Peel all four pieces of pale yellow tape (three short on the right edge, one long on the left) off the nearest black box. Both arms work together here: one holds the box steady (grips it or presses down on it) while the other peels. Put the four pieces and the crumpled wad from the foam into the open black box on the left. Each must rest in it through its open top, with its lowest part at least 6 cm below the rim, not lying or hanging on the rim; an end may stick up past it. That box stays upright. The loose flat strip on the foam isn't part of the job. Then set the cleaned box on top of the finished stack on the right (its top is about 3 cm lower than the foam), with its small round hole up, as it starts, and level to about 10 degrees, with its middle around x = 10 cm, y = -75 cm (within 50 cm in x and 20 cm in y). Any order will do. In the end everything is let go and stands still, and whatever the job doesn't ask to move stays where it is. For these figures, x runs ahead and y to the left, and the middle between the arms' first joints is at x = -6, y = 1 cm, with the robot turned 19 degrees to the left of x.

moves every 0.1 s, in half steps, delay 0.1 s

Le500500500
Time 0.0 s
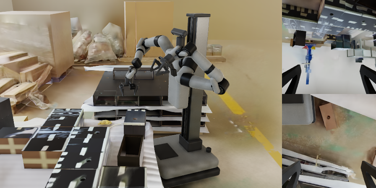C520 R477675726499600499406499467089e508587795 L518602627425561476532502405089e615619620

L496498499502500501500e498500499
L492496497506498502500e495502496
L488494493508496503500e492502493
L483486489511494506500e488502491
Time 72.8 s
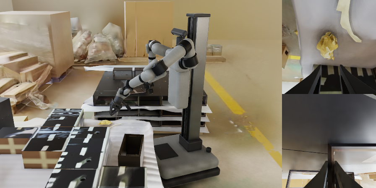C520 R511710865479580556406500465009e524592806 L447691677452587489523500403027e527596636

R500504500
R500504500
hold
hold
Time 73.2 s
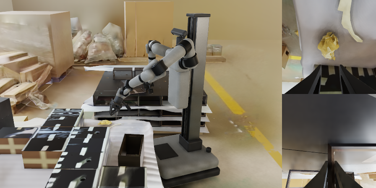C520 R511710865479580557406500465009e524593806 L447691677452587489522500402027e527597636

hold
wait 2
R500500500500502500523 L496514499501504498540
R500500500500502500523 L490528498502510494540
R501502498500500500519 L485540501503510492528
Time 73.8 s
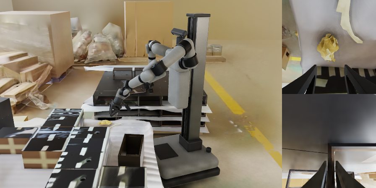C520 R511710865479580557406501465020e524593806 L446694676453588489520499402051e526598637

L480544503502508494509
R507478481 L476552508503504497500
R512454462 L472560507
R508460473 L484540509
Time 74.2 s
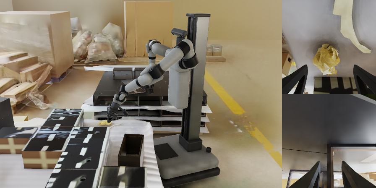C520 R512708862480580556406500465031e525590806 L441703675455589491516498401069e523604642

R509452488 L495520513
R509448482 L495508509
R511450476 L490506505
R506456489 L496506501
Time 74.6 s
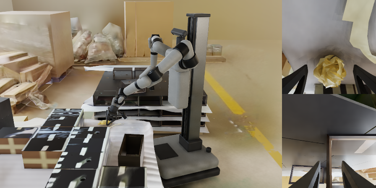C520 R513699857479580556406500465031e529580806 L439708676455589492516499401069e522608646

R507466488
R508472490 L500498506
R507476492 L499496504
R507482492
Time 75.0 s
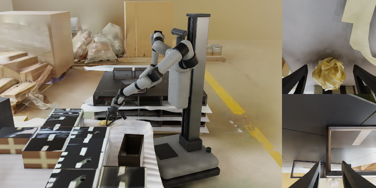C520 R513693855479580556406500465031e534573805 L439709676456589492516499401069e521609647

R507486492
R507488492
R507488492
R507490492
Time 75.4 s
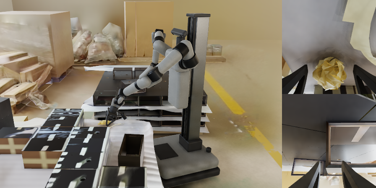C520 R514690855479580557406500465031e536570805 L439709676456589492516499401069e521609647

R505490491
R506492494
R506498494
R506500494
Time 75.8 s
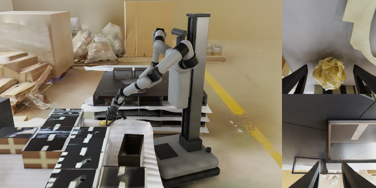C520 R514688854479579557406500465031e537568804 L439709676456589492516499401069e521609647

R506502494
R506502494
R506502494
R502502494
hold
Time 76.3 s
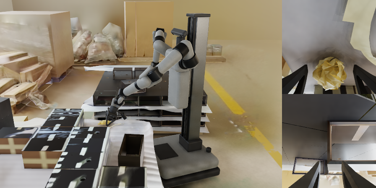C520 R515688854479580557406500465031e538568804 L439709676456589492516499401069e521609647

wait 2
L500500500500500500495
L500500500500500500495
L500500500500500500490
L500500500500500500490
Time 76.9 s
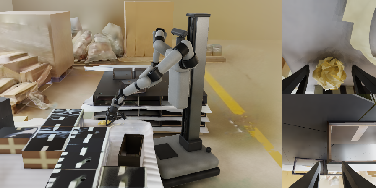C520 R515688853479580557406500465031e538568804 L439709676456589492516499401062e521609647

L500500500500500500490
L500502500500500500490
L500500500500500500490
L500500500500500500490
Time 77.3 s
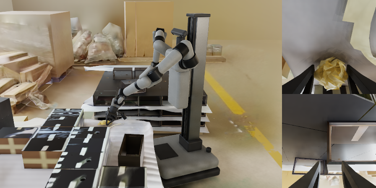C520 R515688853479580557406500465031e538568804 L439709676456589492516499401046e521609647

L500500500500500500490
L500500500500500500490
L500500500500500500495
L500500500500500500495
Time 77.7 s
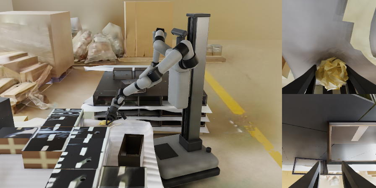C520 R515688853479580557406500465031e538568804 L439709676456589492516499401042e521609647

L500492500500500500495
L500484500500500500505
L500466500
L499452497
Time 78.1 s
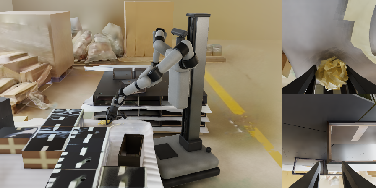C520 R515688853479580557406500465031e538568804 L439707676456589494515501401042e522608646

L498468493
L499488491
L502500494
L505502498
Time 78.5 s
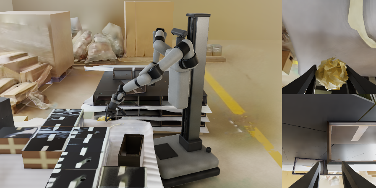C520 R515688853479580557406500465031e538568804 L438701676455589493515501401042e522604644

L504502499
L504504499
hold
hold
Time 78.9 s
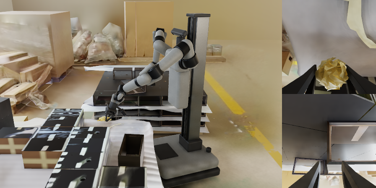C520 R515688853479580557406500465031e538568804 L439701676455589493516500401042e522604643

L510484478501492498500
L519468458503484497500
L517456436503480497500
L514454426503478499500
L518454434503478499500
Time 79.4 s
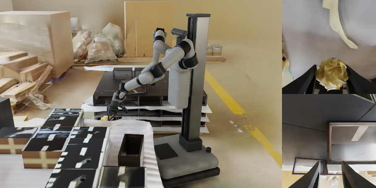C520 R515688853479580557406500465031e538568804 L444697669460591491525502403042e526599637

L517454440503480499500
L516454440503480499500
L516454438503478499500
L516454438503478497500
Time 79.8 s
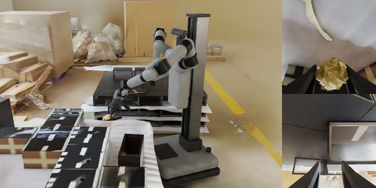C520 R515688853479580557406500465031e538568804 L449689658464593489539504408042e532592630

L516452438505478498500
L516452440503480499500
L520454439503480499500
L519456441503480497500
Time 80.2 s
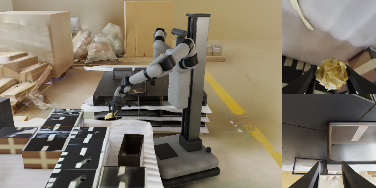C520 R515688853479580557406500465031e538568804 L453680647468594487552505415042e538586625

L520456439503478497500
L520458439503480499500
L521462442503480499500
L522466440503480497500
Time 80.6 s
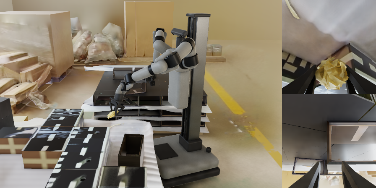C520 R515688853479580557406500465031e538568804 L458673636473595485564506423042e545580621

L522466440505480498500
L523470438505480498500
L524474434503480497500
L524478434503480497500
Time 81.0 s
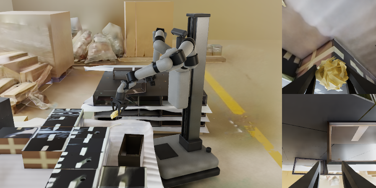C520 R515688853479580557406500465031e538568804 L463668625478597486574507433042e551577618

L523478430503478497500
L525482426503478497500
L526484429503478497500
L528490429503478497500
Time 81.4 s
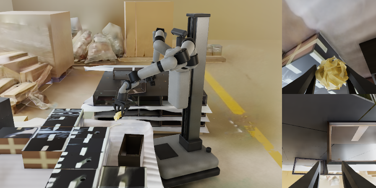C520 R515688853479580557406500465031e538568804 L469665613483598487583507444042e556575617

L528494429503480497500
L529494427504480495500
L532500431504478495500
L533502431504478495500
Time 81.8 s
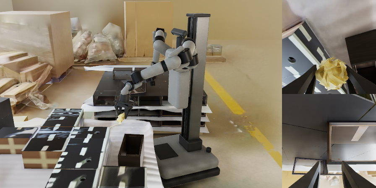C520 R515688853479580557406500465031e538568804 L474662599487598487590506456042e559575615

L533502431504480495500
L532498431504478495500
L531500432504478495500
L531502432504480495500
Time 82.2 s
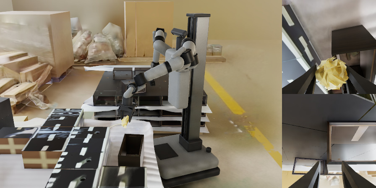C520 R515688853479580557406500465031e538568804 L480661586492599488595504470042e561576614

L533502431506480496500
L533508438506480496500e502522490
L529514443504482495500
L528530453502486494500
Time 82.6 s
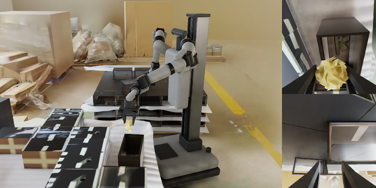C520 R515688853479580557406500465031e538568804 L485661574495600491599503483042e561578613

L526538458502488494500
L512548479503492497500
L507556488501494498500
L505568493
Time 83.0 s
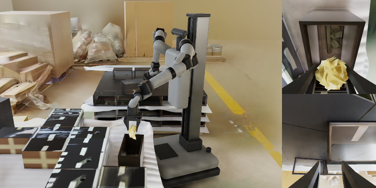C520 R515688853479580557406500465031e538568804 L489667566499600493600500491042e558583612

L499574496
L498570499
L497562501
L496548501
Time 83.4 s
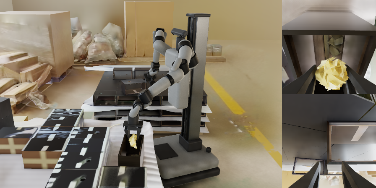C520 R515688853479580557406500465031e538568804 L490680566500600493600500492042e555590612

L496528499
L498524499
L497522497
L500526500
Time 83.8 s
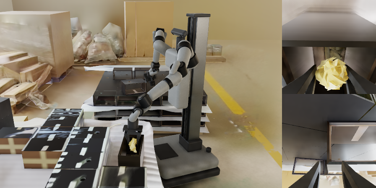C520 R515688853479580557406500465031e538568804 L490686566500600492600500492042e553594612

L499524502
L497520501
L496518499
L498520499
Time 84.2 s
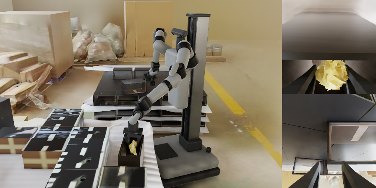C520 R515688853479580557406500465031e538568804 L490689566500600492600500492042e552596613

L499520502
L499514502
L497508501
L498504499
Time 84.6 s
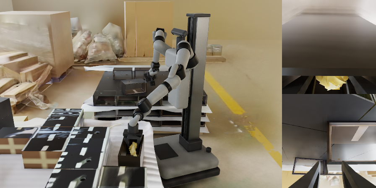C520 R515688853479580557406500465031e538568804 L490692566500600492600500492042e551598613

L498504499
L498504499
L498504499
hold
hold
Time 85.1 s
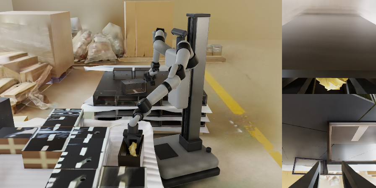C520 R515688853479580557406500465031e538568804 L489692566499600492600500492042e551598613

hold
L501500498500500500514
L500500500500500500507
L500494500
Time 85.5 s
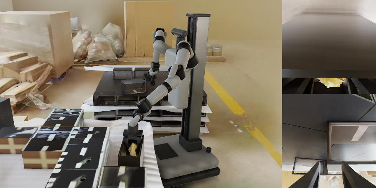C520 R515688853479580557406500465031e538568804 L489692566499600492600500492048e551598613

L499486502
L503448499
L501410496
L497382486
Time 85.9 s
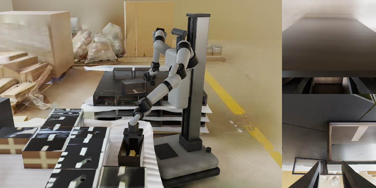C520 R515688853479580557406500465031e538568804 L490689568500600494600499491049e552595613

L497380484
L503392492
L504396495
L504434495
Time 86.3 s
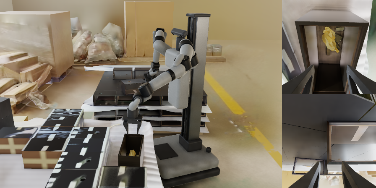C520 R515688853479580557406500465031e538568804 L489667566499600493600500492049e558584612

L503472497
L506500502
L505502504
L506502502
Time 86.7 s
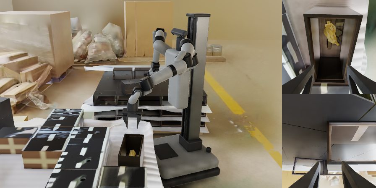C520 R515688853479580557406500465031e538568804 L489660565498600492600501493049e560580612

L505502504
L504502501
hold
hold
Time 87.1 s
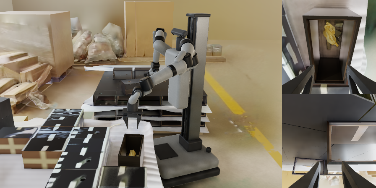C520 R515688853479580557406500465031e538568804 L489661566499600492600501492049e560580612

hold
hold
hold
hold
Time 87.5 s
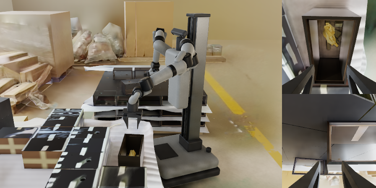C520 R515688853479580557406500465031e538568804 L489661566499600492600500492049e560580612

hold
hold
hold
hold
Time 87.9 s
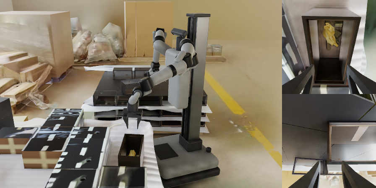C520 R515688853479580557406500465031e538568804 L489661566499600492600500492049e560580612

hold
hold
hold
hold
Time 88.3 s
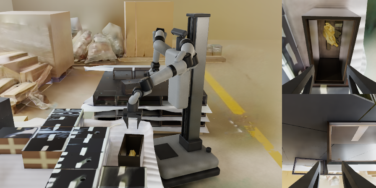C520 R515688853479580557406500465031e538568804 L489661566499600492600500492049e560580612

done
